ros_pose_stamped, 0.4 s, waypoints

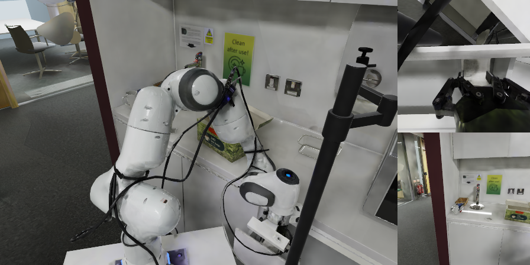R 447 36 -137, 0 -1 -100, -59 81 -1, 65. Camera 88 -499 717, 14 84 -52, 99 -17 0
pose: {position: {x: 0.4472, y: 0.0364, z: -0.1366}, orientation: {x: 0.312, y: -0.950, z: 0.003, w: 0.002}}
gripper: {position: 0.0646}

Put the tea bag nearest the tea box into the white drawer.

pose: {position: {x: 0.4550, y: 0.0341, z: -0.1728}, orientation: {x: 0.328, y: -0.945, z: -0.001, w: 0.003}}
gripper: {position: 0.0301}
